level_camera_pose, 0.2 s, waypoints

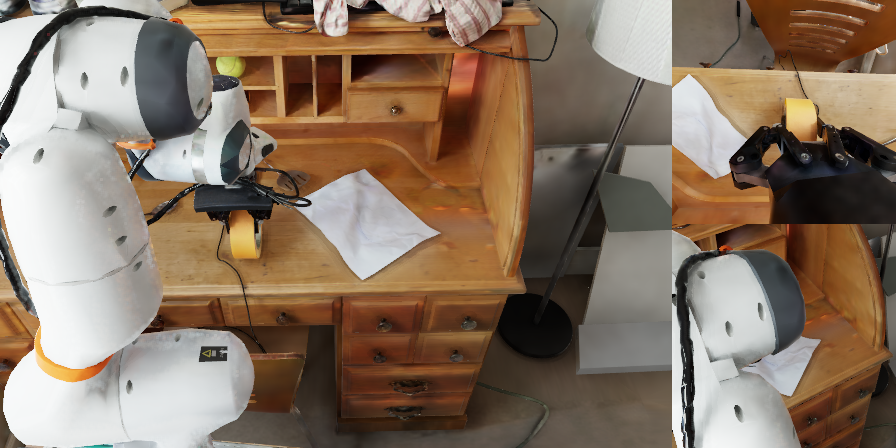R -188 860 789, 0 100 0, -100 0 -4, 49. Camera 957, 0 73 68, 100 0 0
R453715447500600500400500496049

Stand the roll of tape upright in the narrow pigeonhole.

R453715447500600500400500496009
